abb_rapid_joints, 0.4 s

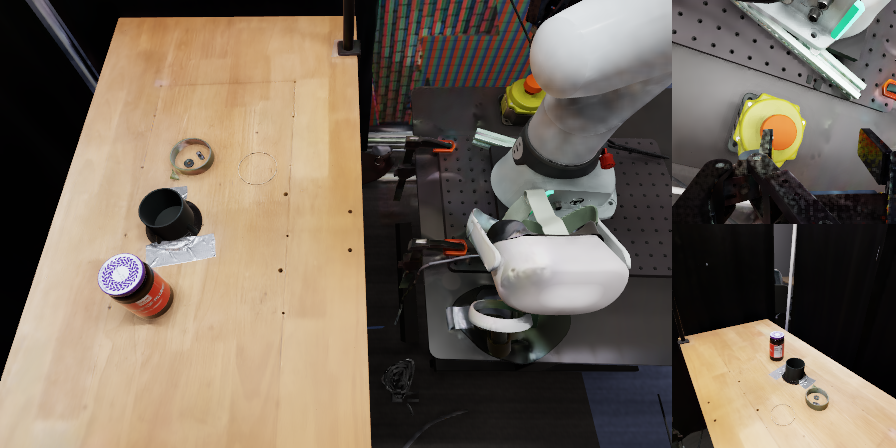R joints -66 -32 -35 -166 -15 114 -15, -19 -217 164, 7 39 -92, 93 31 20, 65. Camera 326 463 725, 4 -45 -89, -100 -7 -1
MoveAbsJ [-65.5,-31.8,-34.8,-165.8,-14.6,113.9,-14.7], vmax, fine, tool0;
g_MoveTo 65.3;

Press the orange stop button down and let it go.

MoveAbsJ [-66.8,-32.9,-33.3,-165.8,-16.0,111.8,-12.7], vmax, fine, tool0;
g_MoveTo 87.4;
